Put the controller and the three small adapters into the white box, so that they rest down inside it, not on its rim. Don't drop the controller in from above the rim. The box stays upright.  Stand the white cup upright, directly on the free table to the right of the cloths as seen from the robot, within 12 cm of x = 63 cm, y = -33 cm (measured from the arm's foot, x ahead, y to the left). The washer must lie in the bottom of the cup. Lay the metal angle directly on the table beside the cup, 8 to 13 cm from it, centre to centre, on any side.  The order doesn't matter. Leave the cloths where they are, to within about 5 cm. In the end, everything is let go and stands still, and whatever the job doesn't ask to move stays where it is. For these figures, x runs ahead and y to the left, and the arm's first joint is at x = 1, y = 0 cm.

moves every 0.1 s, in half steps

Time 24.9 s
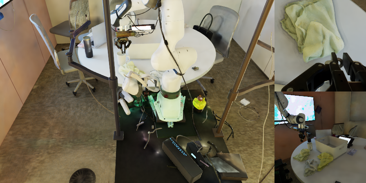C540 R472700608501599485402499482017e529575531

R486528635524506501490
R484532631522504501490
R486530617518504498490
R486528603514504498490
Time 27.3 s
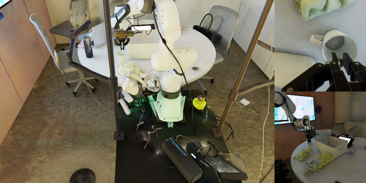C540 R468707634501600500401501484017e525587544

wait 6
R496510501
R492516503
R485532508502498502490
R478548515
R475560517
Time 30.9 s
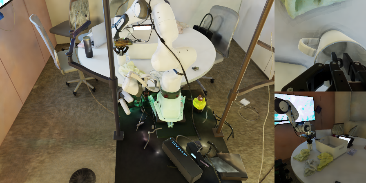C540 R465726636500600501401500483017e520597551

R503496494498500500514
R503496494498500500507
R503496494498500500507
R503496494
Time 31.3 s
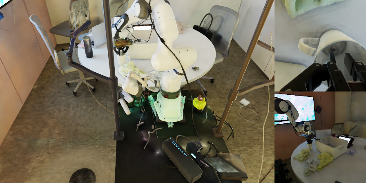C540 R465726636500600501401500483024e521597551

R503498494
R503498494
R501500496
hold
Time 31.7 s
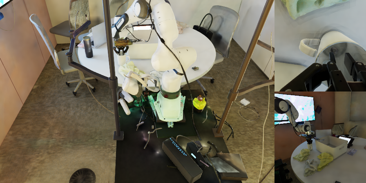C540 R466726636500600500401500483024e521597551

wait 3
R498490500
R498480500
R498454500
R498434500
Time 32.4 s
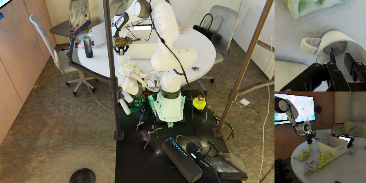C540 R466723636501600500401501483024e521596550

R494428497500502502511
R490430497500504500511
R471452494498514500509
R453474492498524498500
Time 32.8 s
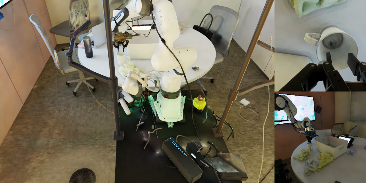C540 R465713636502600501401502486035e522591547

R442498494499528496500
R435514501499528496500
R450534509501522496500
R465552517501514496500
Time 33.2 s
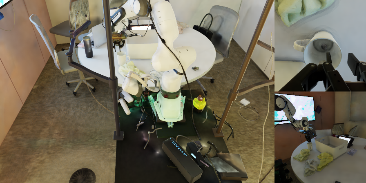C540 R458712633503600499400503498035e518592546

R481568522500508498500
R487574524
R488564527
R484552528506504501500
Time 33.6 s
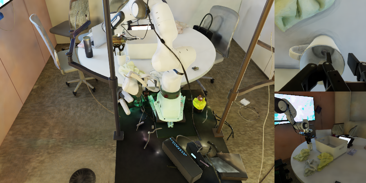C540 R458720632505600497400505500035e517596548

R482536528506502501500
R482522526506502501500
R482516526506502501500
R482512526506502501500
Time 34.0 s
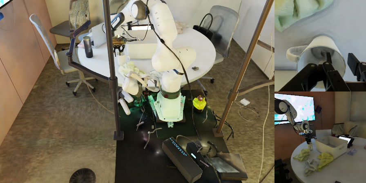C540 R458722633504600497400504500035e516598549

R485514524506502501464
R485516522506500501464
R485516518504500501467
R490514513504500501476
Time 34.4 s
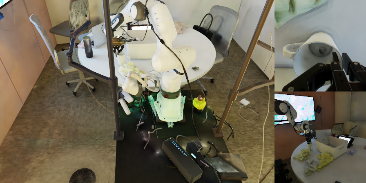C540 R457723635504600499400504500010e515599550

R493508509502500500485
R500500500500500500493
R500500500500500500494
R500500500500500500494
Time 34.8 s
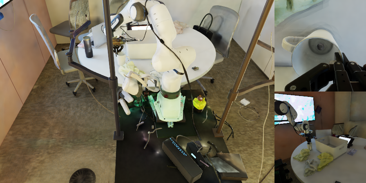C540 R456723636504600500400504501006e514600550

hold
R500490498
R501480496
R499448490
R498418484
R500380474
R505350464
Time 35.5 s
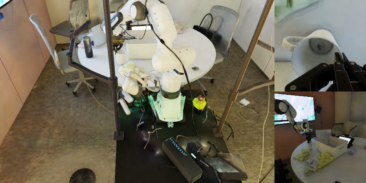C540 R455717637504600502400504500006e515597548

R511330449
R517324436
R534340426
R551360420
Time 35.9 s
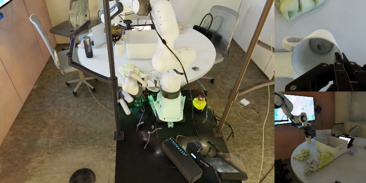C540 R454695634504600502400504501006e518587541

R581390424
R607414428494498499494
R650442436494498499494
R684462440494496501494
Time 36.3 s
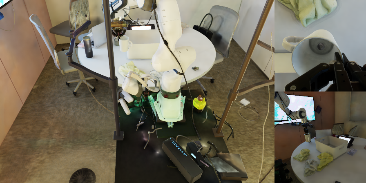C540 R467684629505600501400505503006e525577532

R712476444496494501494
R725482448497494504494
R727484446499494504494
R722486444499494504494
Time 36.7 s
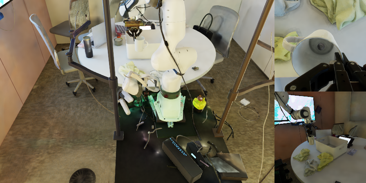C540 R499684627506600499400506504006e535570525

R715486447501494504494
R709488450501494504494
R705492459501496504494
R704494467
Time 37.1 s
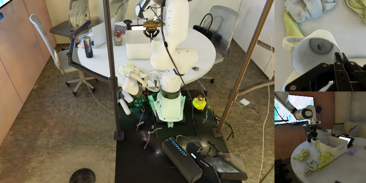C540 R532685625506600499400506505006e543567519

R699498479501498504494
R693502490501500504494
R686506501503504505494
R680510511503506505494
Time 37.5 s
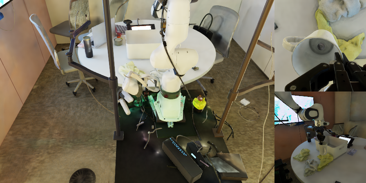C540 R563686624506600499401506510006e549567519

R676518526501508504494
R676520540501508504494
R676526556501510504494
R677530567501512504494
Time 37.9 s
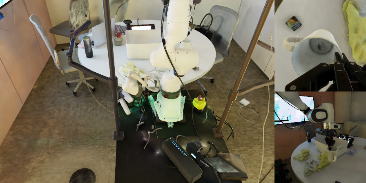C540 R591690629506600500402506519006e555571527

R664542569499512504494
R654554570499510504494
R623574561497506506494
R598588554497504506494
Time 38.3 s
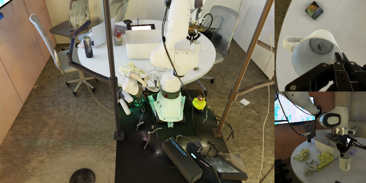C540 R612697636507600500404506526006e561579539

R565594543497500506494
R542592536499498506494
R523576527501496506494
R513560522503496506494
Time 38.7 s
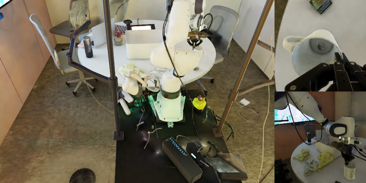C540 R621714641507600497404507529006e566592550

R506544515503494506494
R503534510505494507494
R501522508505494507494
R501516506505496507494
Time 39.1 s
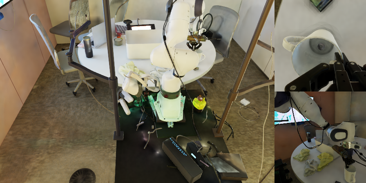C540 R621721642507600497404507528006e567596553

R499510504505496507494
R499506504505496507494
R499500504503496506494
R499494504503496506494
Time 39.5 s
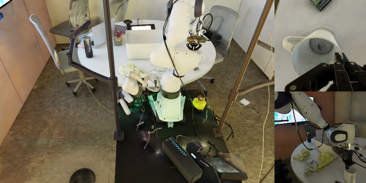C540 R621723642507600497404507529006e567598554

R500492502503496506494
R498492500503496506494
R498492500503496506494
R498492498503496506494
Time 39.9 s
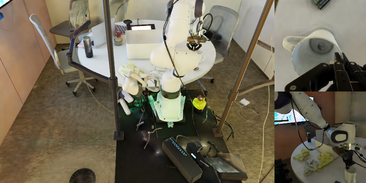C540 R622723643506600498404506528006e568598554

R496492497503496506494
R495494495
R493494495
R493496495
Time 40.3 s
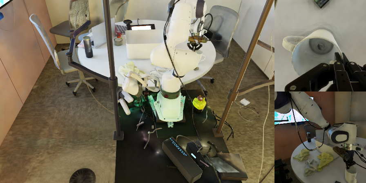C540 R622723643504600499404504526006e570598553

R493496495
R495496493
R497496492
R499496492
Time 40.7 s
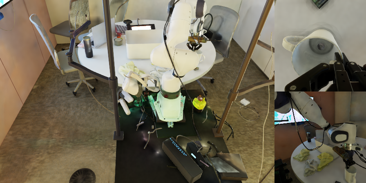C540 R621723643503600499404503526006e569597553

R499496494
R501498496
hold
hold
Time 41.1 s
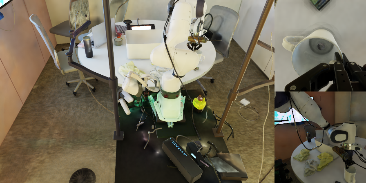C540 R621722642503600499404503526006e569597552

hold
R502500502498500498526
R502500502498500498526
R502500502498500498525
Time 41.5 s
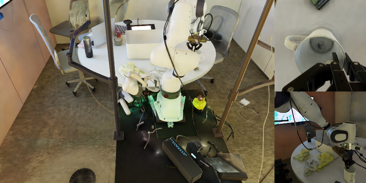C540 R621722642503600500404503526019e569596552

R504504501498500498517
R505508497498502498508
R503510496
R502510498
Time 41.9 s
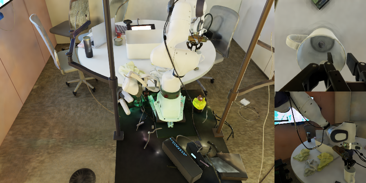C540 R621721642504600500404504526032e569596552

R500510498
R500508500
R502508500
R502504500
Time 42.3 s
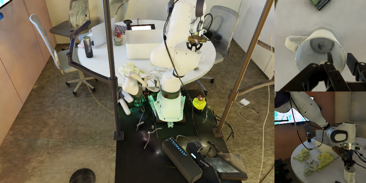C540 R621722642504600499404504526032e569597552

R502502502
R503500505
R503498505
R503498505
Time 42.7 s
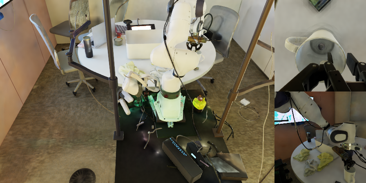C540 R621722642504600499404504527032e569597552

R503498505
R503498505
R501500504
R502500502
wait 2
R500490502
R500480502
R500450500
R496424497
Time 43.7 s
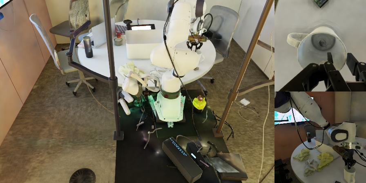C540 R622720644505600500404505527032e568596552

R482406487498498502514
R465400477495496503514
R436418463493494505511
R412440450493492505500
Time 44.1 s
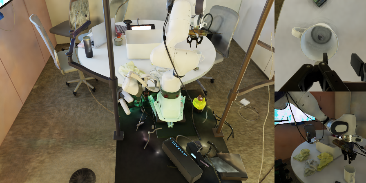C540 R619708644505600499403505525046e566591549

R375466428491488505500
R346482414489484507500
R318488400487482506500
R301486394489480507500
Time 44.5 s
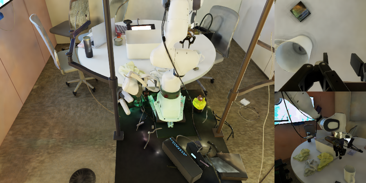C540 R599707637504600493402505517045e559583543

R293484389489478507500
R291482387491476507500
R296482383491476507500
R302484384491478507500
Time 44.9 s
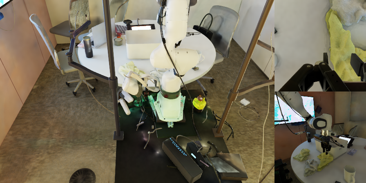C540 R568706625502599487400503506045e550575535

R309486379493478505500
R313486377494480503500
R318488370494480501500
R322488369494482499500
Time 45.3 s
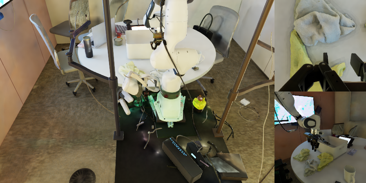C540 R539706610502598482400501495045e544570526

R329490364496482499500
R336490358496484497500
R342492353499486496500
R347494350499486494500
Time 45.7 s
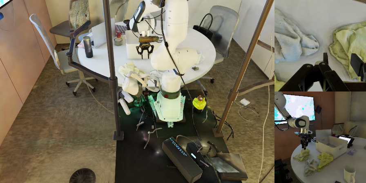C540 R515706595505598479401502488045e539567519

R354494343501488492500
R360496340501490492500
R371498335503492490500
R378500332504494488500
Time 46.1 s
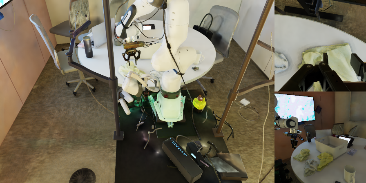C540 R488707570512597478402508481045e533565511

R386502327506496487500
R391504324506496487500
R404510319508496485500
R416514319508494483500
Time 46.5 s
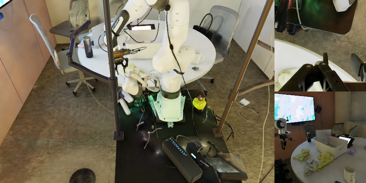C540 R469709544520596481403516479045e528565506

R437522326509492481500
R454530334509490479500
R478536354507488479500
R492540368505488480500
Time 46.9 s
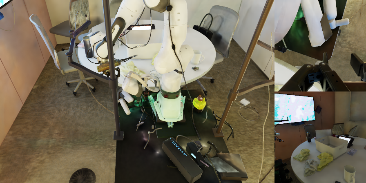C540 R460712519529595487406525475045e522566503

R506542382505488480500
R515542389505488480500
R525544394507486479500
R533546393507484479500
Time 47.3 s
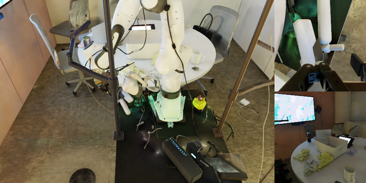C540 R461719503537593493411534470045e516568503

R542546399507484479500
R550546404507484481500
R551542420506484483500
R551536434506486485500
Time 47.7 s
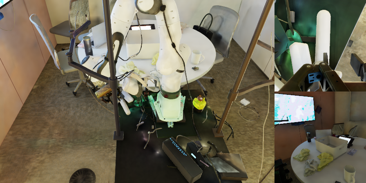C540 R466726489545590500416542465045e508572503

R547526454506490487500
R541516467504492488500
R531506482503494492500
R523500491501496494500
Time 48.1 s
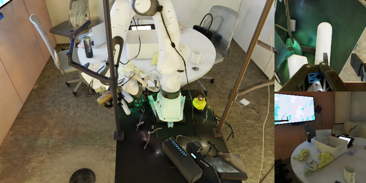C540 R469729485548588503419545463045e505574503

R519496496
R516494498
R516494498
R516494498
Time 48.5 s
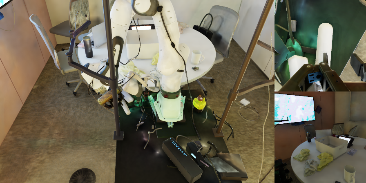C540 R470729484548587503419546463045e504574503

R514494498
R510496497
R506496499
R504496501
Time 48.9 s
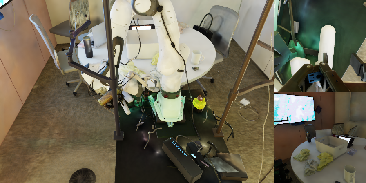C540 R471729484550587504420547462045e504574503

R502496502
R501496504
R499496504
R499496504
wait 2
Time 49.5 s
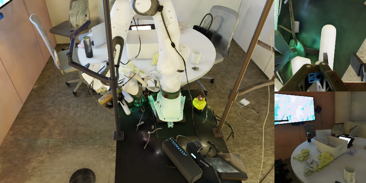C540 R471729484550587504420547462045e505574503

hold
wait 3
R508506499500502500500
R516510500500504502500
R528518504498508502500
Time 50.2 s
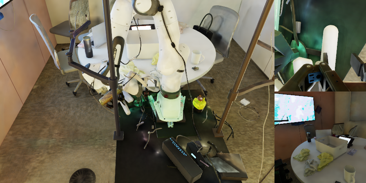C540 R473729485550586504421548462045e505574503

R536524505497512504500
R533526507499512506500
R527524506499512506500
R520522505501510506500
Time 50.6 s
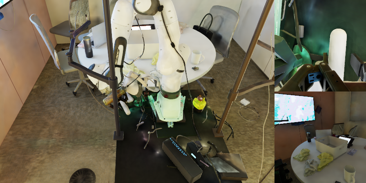C540 R478732485550587501419547464045e506574504

R513520506501506504500
R511518506501506504500
R509518507501504504500
R503516506503504505500
